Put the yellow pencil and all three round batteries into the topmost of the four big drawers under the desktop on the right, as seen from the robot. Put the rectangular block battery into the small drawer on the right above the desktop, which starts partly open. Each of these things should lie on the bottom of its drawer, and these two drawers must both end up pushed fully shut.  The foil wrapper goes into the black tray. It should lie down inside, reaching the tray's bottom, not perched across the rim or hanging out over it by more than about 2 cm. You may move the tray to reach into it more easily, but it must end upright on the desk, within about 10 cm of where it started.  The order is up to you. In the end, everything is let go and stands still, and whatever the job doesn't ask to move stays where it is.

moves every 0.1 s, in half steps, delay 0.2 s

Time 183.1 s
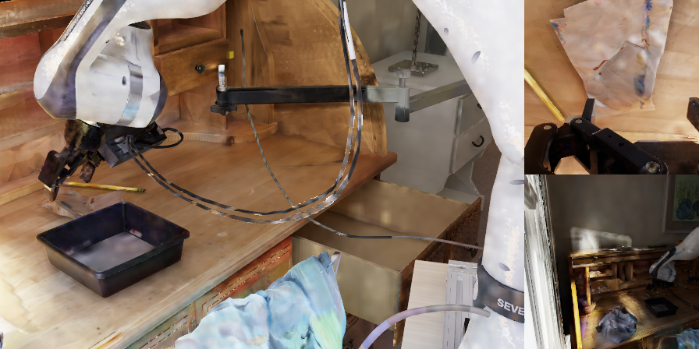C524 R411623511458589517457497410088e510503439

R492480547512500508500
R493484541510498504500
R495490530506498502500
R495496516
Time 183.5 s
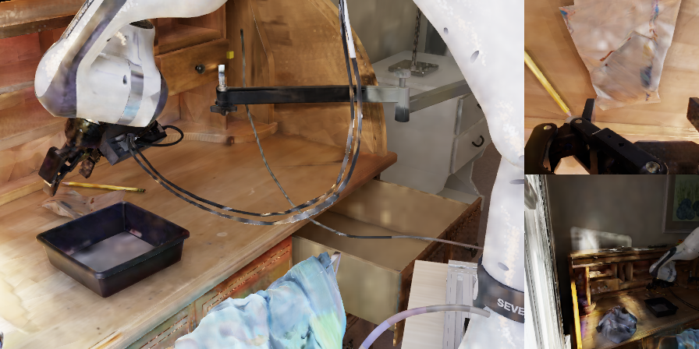C524 R411621515456588520457499410088e511503440

R495502504
R497504498
R498502496
hold
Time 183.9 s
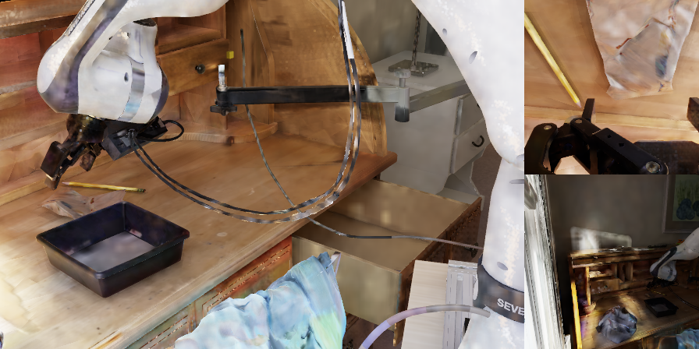C524 R410620517456587521458501409088e511504441

hold
hold
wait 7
R504498500
R504498500
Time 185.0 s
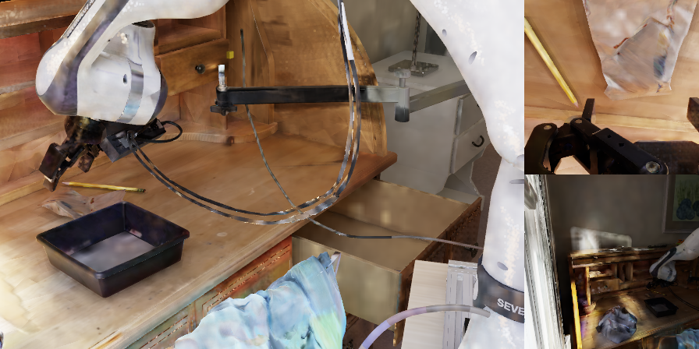C524 R410620517456587521458501409088e511504441

R504498500
R503498499
R504500498
hold
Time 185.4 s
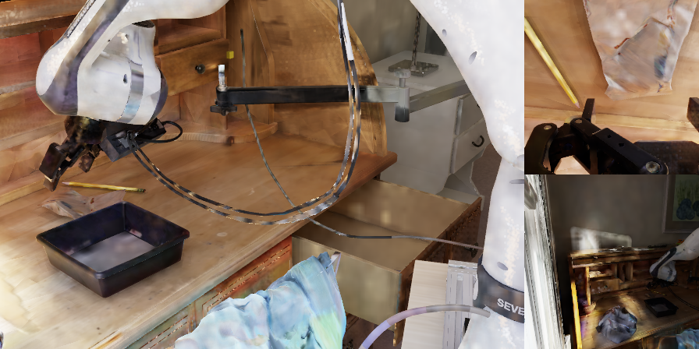C524 R410620517456587521457501410088e511504441

hold
R502506497
R502512497
R502516497
R501520498
R498524499
R497526501
R496530500
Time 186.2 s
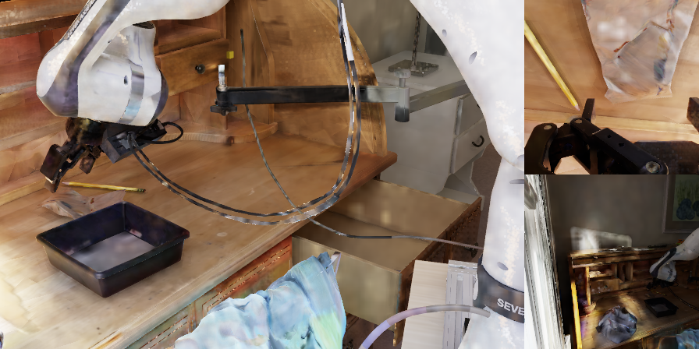C524 R411621516456587521457501409088e510504441

R494530501501498503500
R492530502
R491530504
R490530505
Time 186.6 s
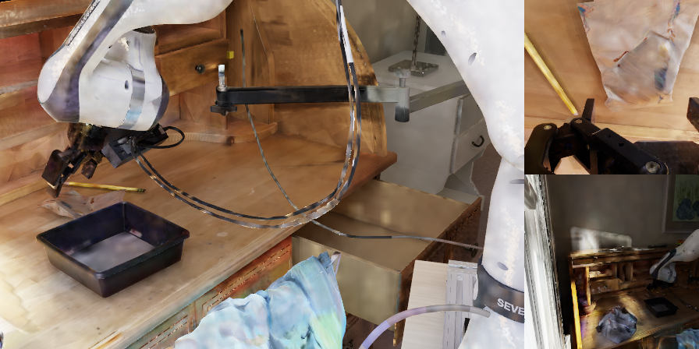C524 R411624516457588521457501410088e510505441

R489530510
R488526511
R485524512
R485522512
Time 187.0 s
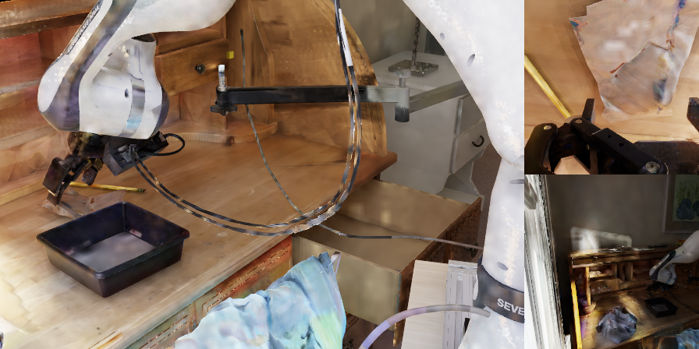C524 R411627515457588521457501410088e509507441

R485522512
R485522512
R485520512
R485518512502496504500
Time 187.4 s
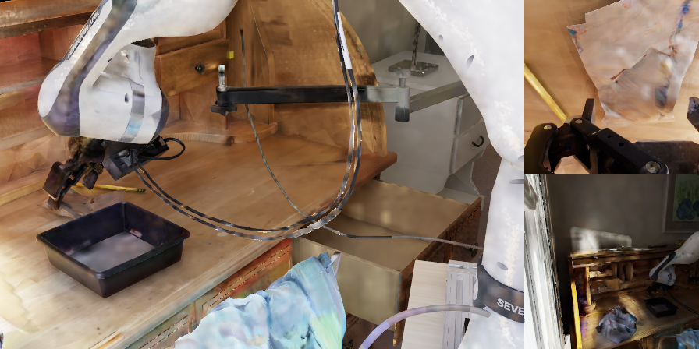C524 R411629515457588521457501410088e509508442

R485516512502496504500
R485514512502496504500
R485512512502496504500
R486510510502496504500
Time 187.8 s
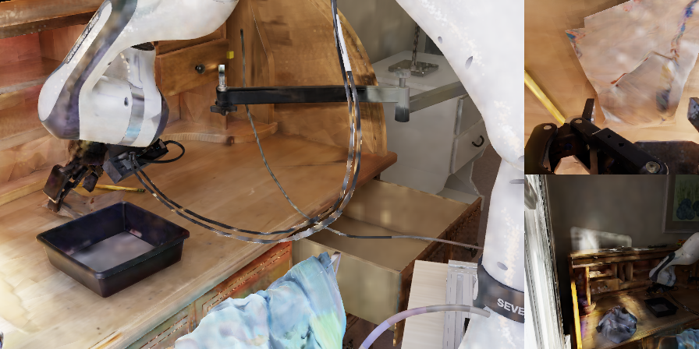C524 R411630515457588521457501410088e509509442

R486510510502496504500
R488510511
R489510510
R493508507
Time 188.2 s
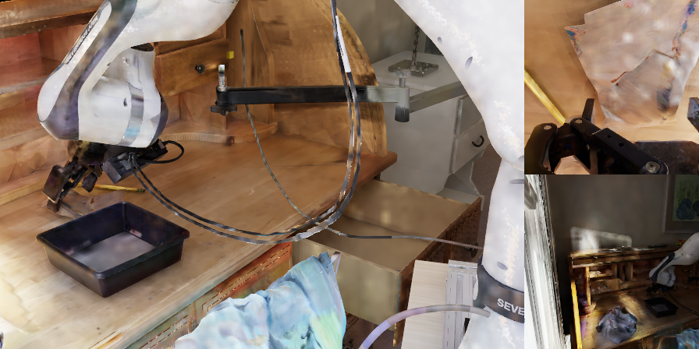C524 R410630516457588521458501409088e508510443

R495504504
R497500501
hold
R499496497
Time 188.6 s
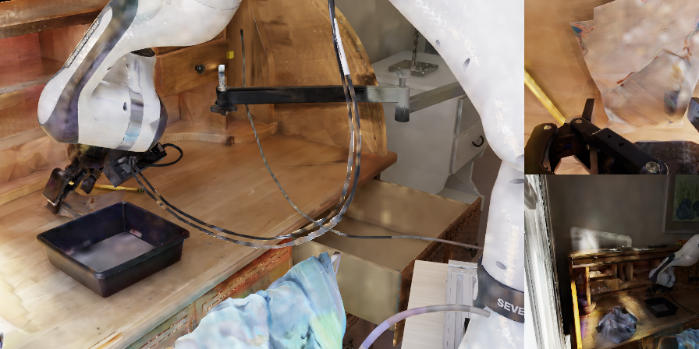C524 R409631517456587521459501409088e508512444

R502498497
R502498497
R504498498
R504498498
R502498497
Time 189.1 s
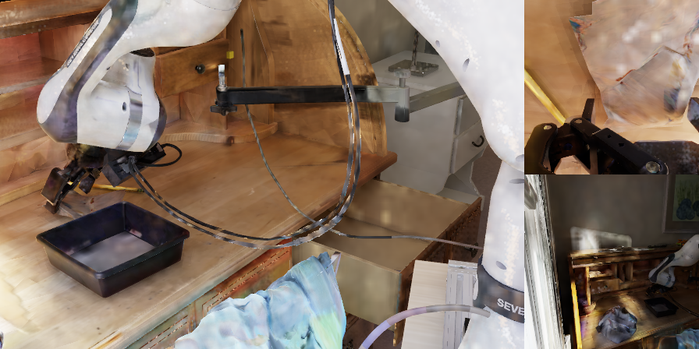C524 R409631517455587521459501409088e508512444

R502498497
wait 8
R503498499
R504498500
R504500500
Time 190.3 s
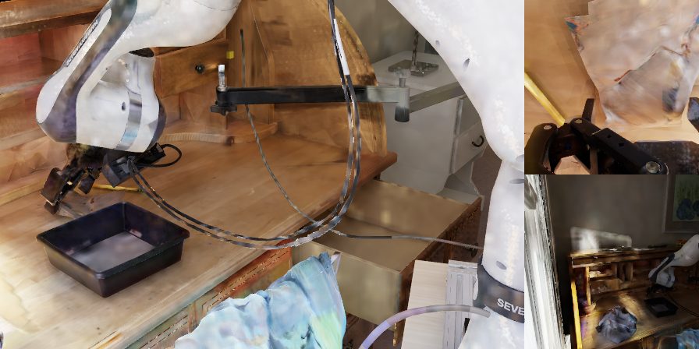C524 R409631517455587521458501409087e508512444

R504500500500500500460
R504500500500500500460
R502500501500500500460
R502500501500500500460
R502502501500500500460
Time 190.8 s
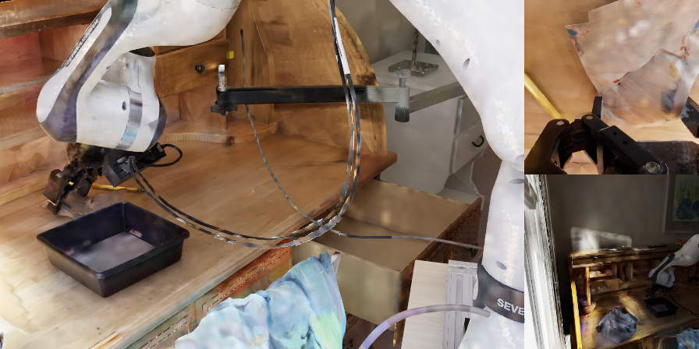C524 R409631517455587521459501409064e508511444

R503506499500500500460
R506514499498500499460
R508520498498502499467
R511528498498502496476
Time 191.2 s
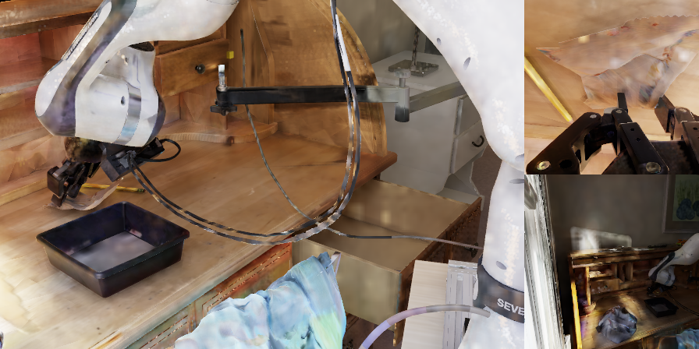C524 R408628517454586522459501409024e509510443

R513530499498500496486
R511530498
R509530496
R509530496
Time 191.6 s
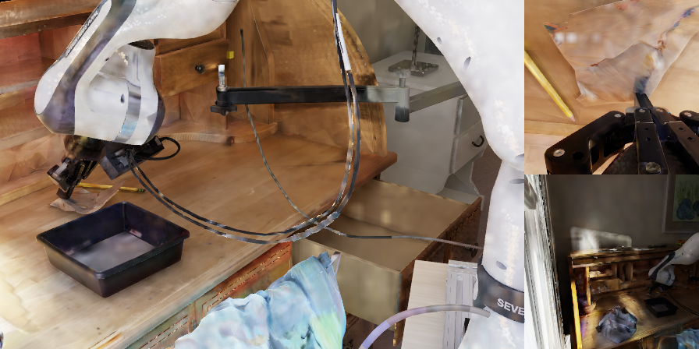C524 R408627517454586522458501409000e509510443

R509530496
R509530496
R509530496
R509530496
R509530496
R509530496
R509530496
R509530496
R509530496
R509530496
R509530496
R509530496
R509530496
R509504496
R510478495
R512460500498504499500
R511444502
R509448508498510503540
R508460510497512505540
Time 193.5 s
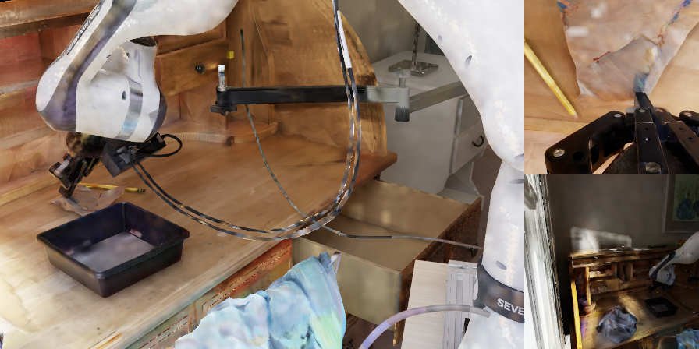C524 R409624518454586523458502409000e510508443

R509476513497514505540
R505488510498512503537
R502498511500510504540
R498504511500510504540
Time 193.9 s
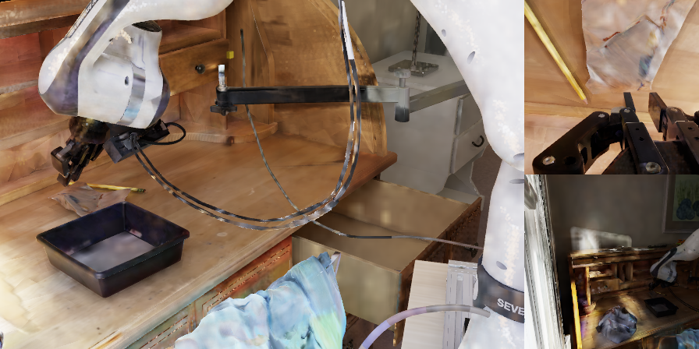C524 R411620520454585525455501411036e511505442

R495510511500510504540
R492512512500510504537
R490510512500508504527
R488508511500506504517
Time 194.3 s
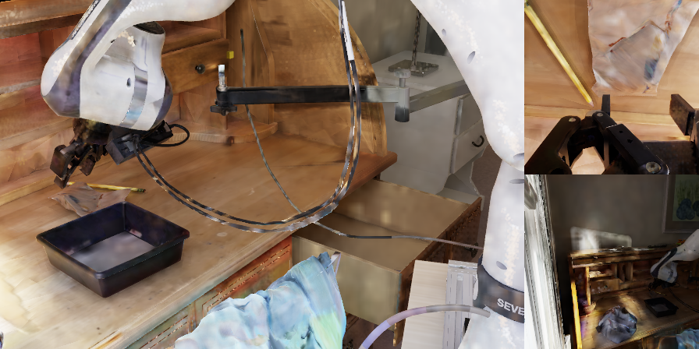C524 R412621520454585526452501412075e511505442

R486506510500506504508
R485504509500506504500
R485504509500506504500
R485504509500506504500
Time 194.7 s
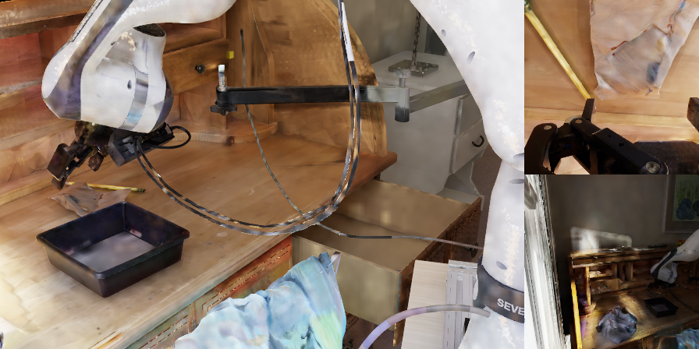C524 R413621521454585526452501412088e511505442

R486504508
R484504506
R487502506
R491500506
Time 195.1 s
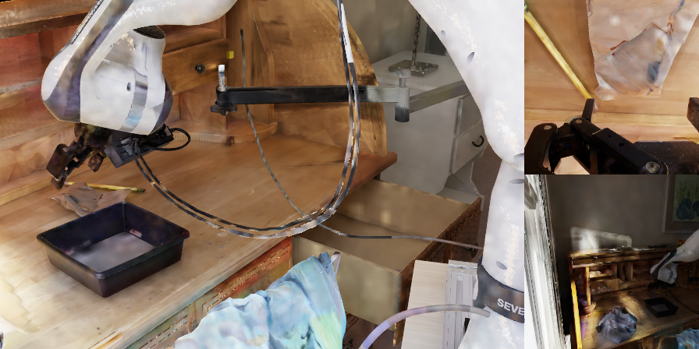C524 R412621521454584527450500413088e511506442

R497500505
hold
hold
hold
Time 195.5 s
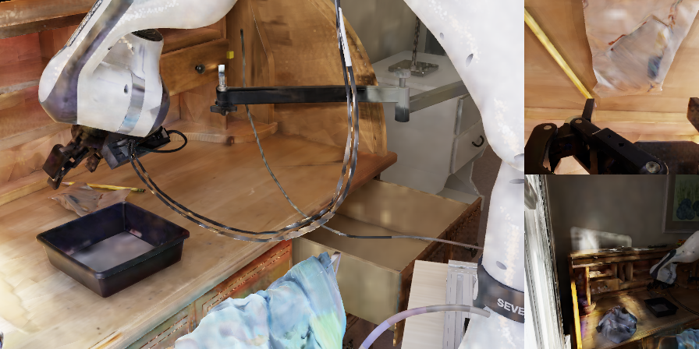C524 R411622522453584528449500414088e510507443

hold
hold
hold
hold
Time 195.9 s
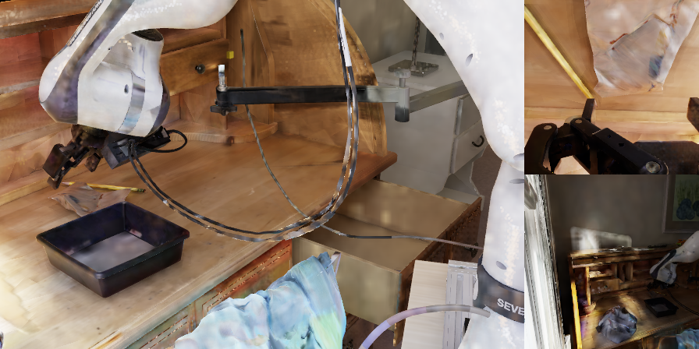C524 R410622522453584528450500414088e510507443

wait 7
R504502500
R507506504500502500500
R507510507
R506514509500504500500
R501516506
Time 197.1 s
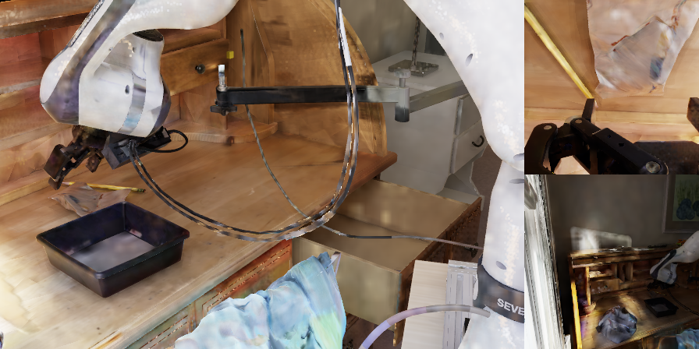C524 R411622522453584528450500414088e510507443

R497520505
R494518506
R490518508
R487518509
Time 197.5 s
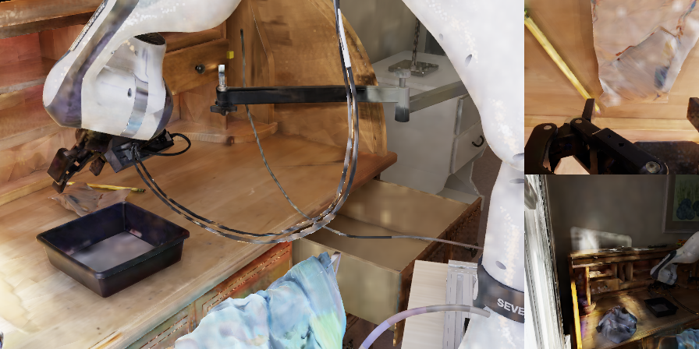C524 R412625522454585527449500414088e510508444

R485516509
R484518511
R483518513
R484516514
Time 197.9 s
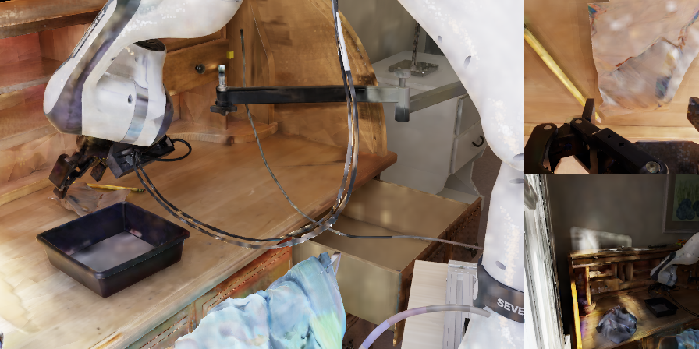C524 R412627522454585527449500414088e510510444

R484516514
R484518514
R484514514
R484514514
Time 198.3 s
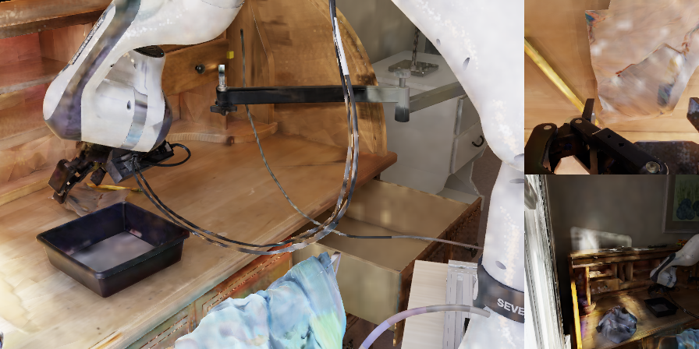C524 R412629522455585527448500414088e509512444

R483512513
R484512511
R484510511
R485508512
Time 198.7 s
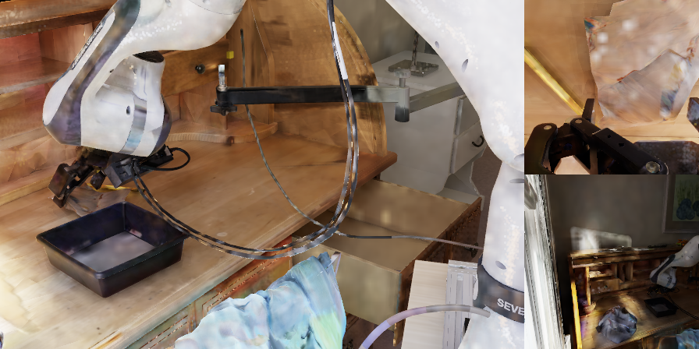C524 R412631523455585527448500414088e508513445

R485508512
R487506513
R486506510
R486506510
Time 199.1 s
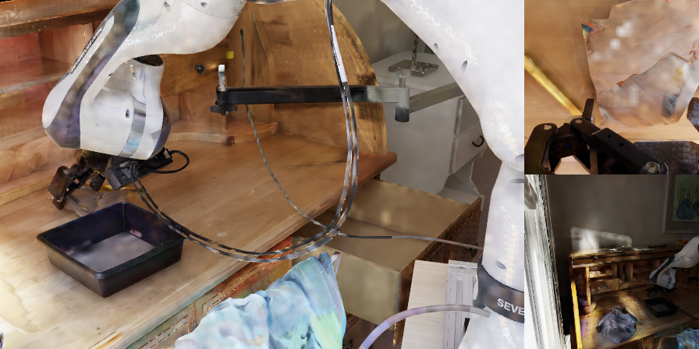C524 R411632523454585527448500414088e508514445

R486506510
R486504510
R488504511
R489502510
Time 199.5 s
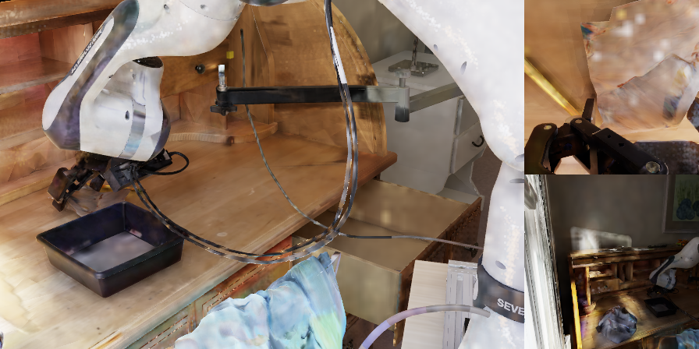C524 R411633523454585527448500414088e508515445

R489502510
R490502508
R492502505
R495500504
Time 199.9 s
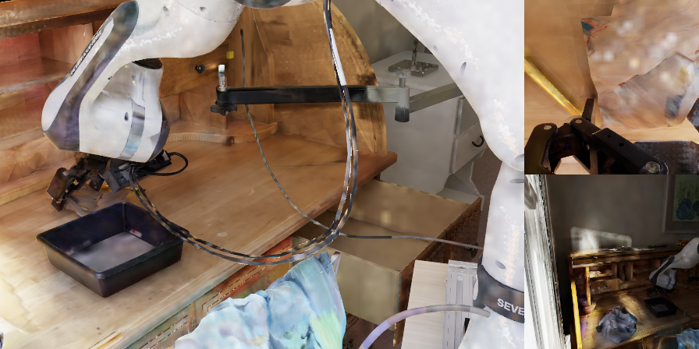C524 R410633524454584528448500415088e508516446

hold
hold
hold
hold
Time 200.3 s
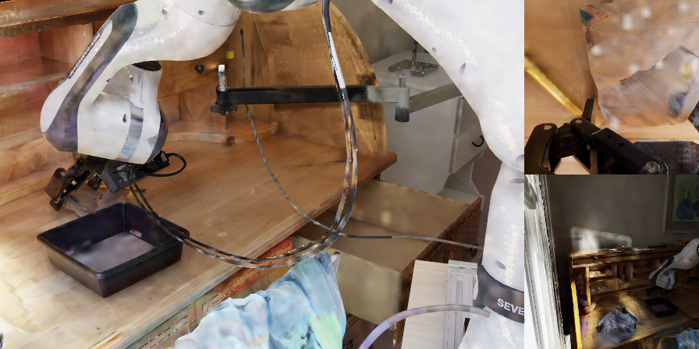C524 R409633525453584529448500415088e507517446

hold
R501500498500500500460
R501500498500500500460
R502502497498500499460
R509506494498500499460
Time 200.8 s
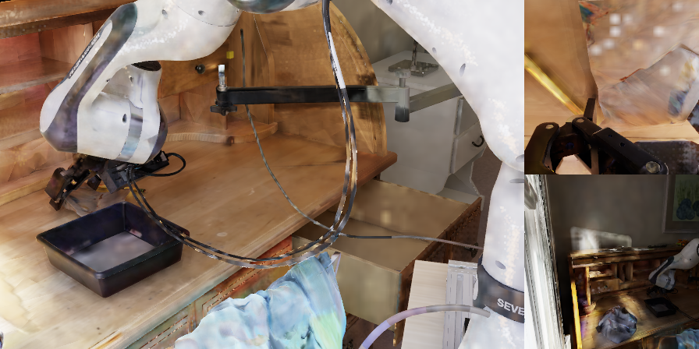C524 R408632525453583529448500415074e507517446

R510506495498500499460
R510506495497500498460
R509506494498500496460
R509508494
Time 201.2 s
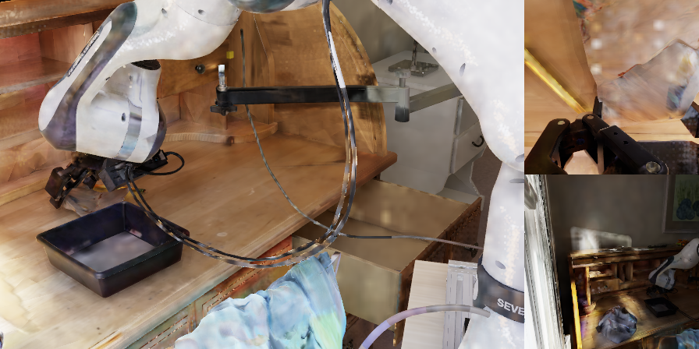C524 R408632525453583529448500415073e507517446

R509508494
R509508494
R509508494
R509506494
R509506494
R509506494
R509506494
R509506494
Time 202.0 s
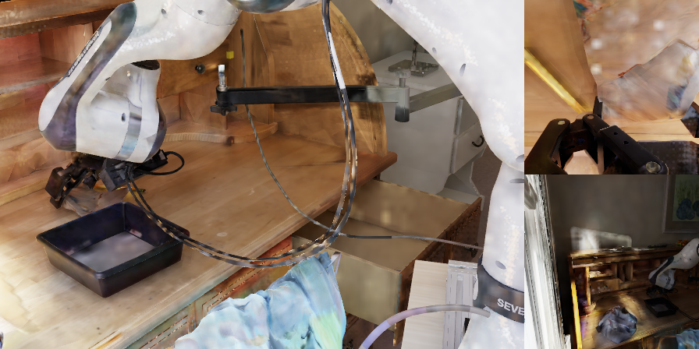C524 R408632525453583529448500415073e507517446

R509506494
R509506494
R509506494
R506490502498504499490
R505472510497508501490
R509466513493516503490
R507462512491524504490
R506462506487534506490
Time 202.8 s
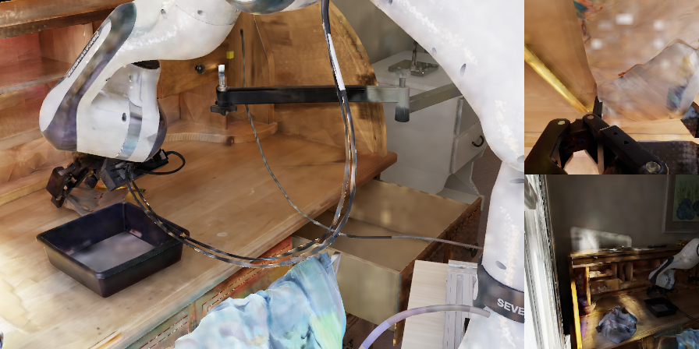C524 R410632527454584530444500417073e507517444

R506466502483542508490
R507470493480548509490
R511474486480552509490
R518472479480554506490
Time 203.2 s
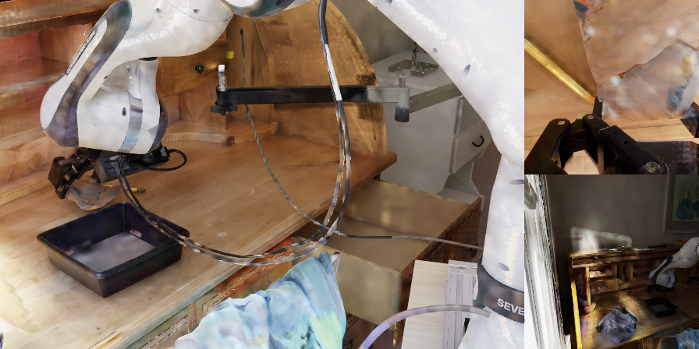C524 R411630528458585533431494428073e505516441

R527468469479554503490
R537460457478552500490
R545454448478552498490
R555444436474552496490
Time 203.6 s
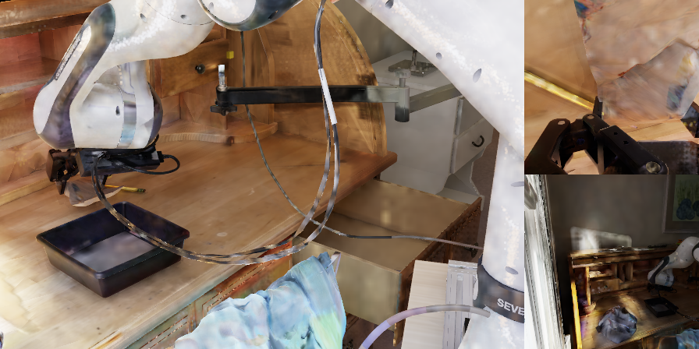C524 R415628526468588535414488451073e501513430

R561438427474552493490
R566438419475552491490
R569440414476552489490
R554456430483538494490
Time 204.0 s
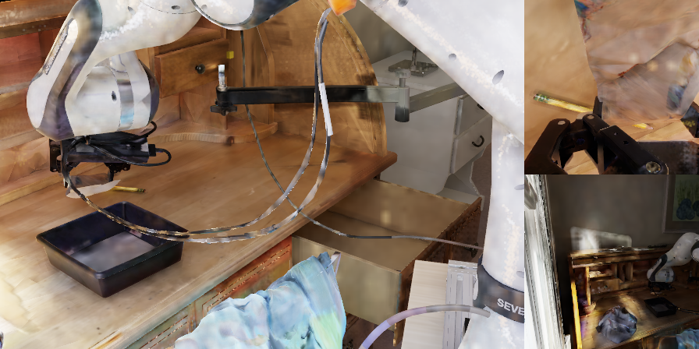C524 R421622519479592532405488472073e500508420

R554464430485538493490
R557468425485542493490
R564470418488548492490
R562468409491550492490
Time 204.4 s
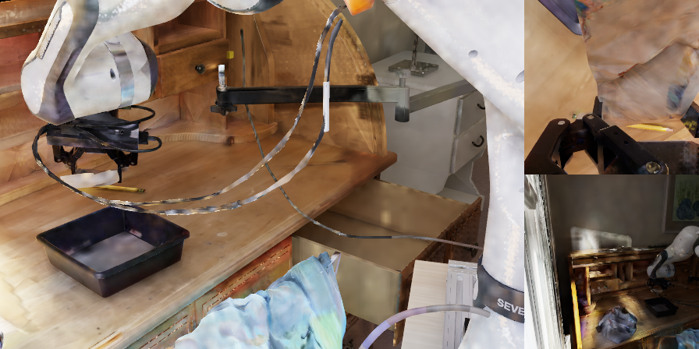C524 R429617510491595529400493493073e501502410

R560472403494552491490
R560478403495554492490
R558484404497554493490e527466432
R558490409500554493490e526472436
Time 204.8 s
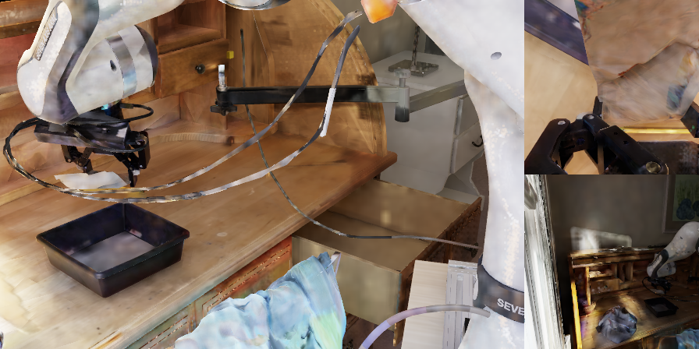C524 R437614499504596528402499519073e502499399

R557496411500552493490
R555498414500552493490
R546504425500544496490
R538510436500538496490
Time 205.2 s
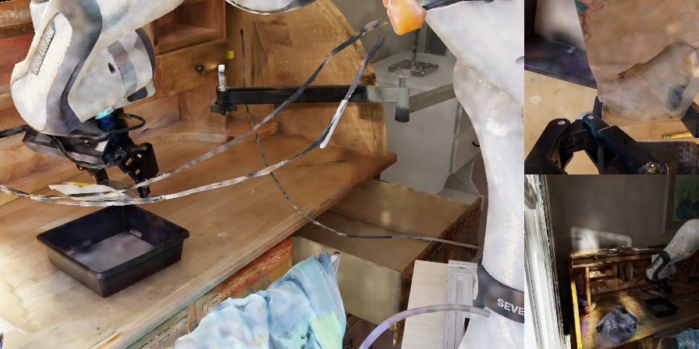C524 R446614487517595527411503545073e504498389

R526522455499526497490
R518532471501518498490
R509544487500512500490
R500552488499506502490
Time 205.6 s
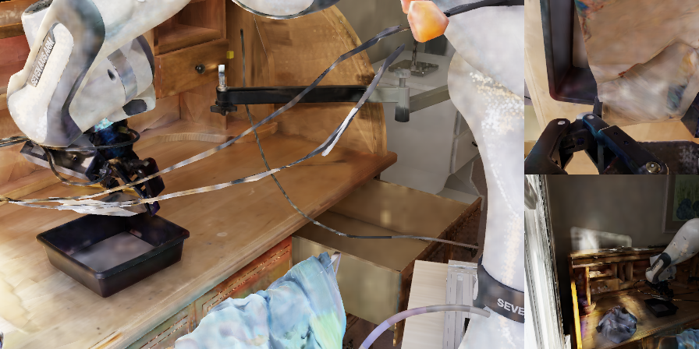C524 R451616480523594524419505558073e505498384

R492554490
R485552493497502505490
R482538495497502508490
R478532498497502508490
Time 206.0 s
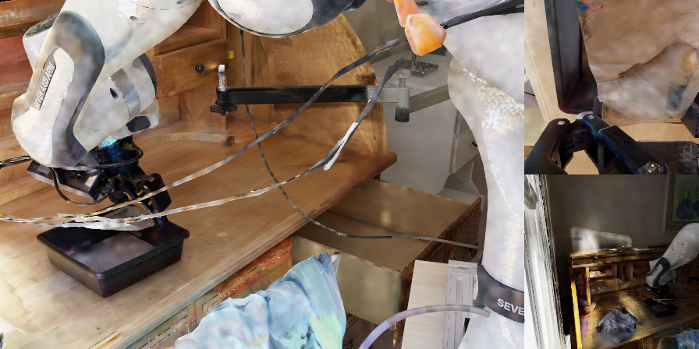C524 R454622479527593525420507560073e503501383

R473528497496502510490
R473528497496502510490
R473530497496502510490
R473532497496502510490
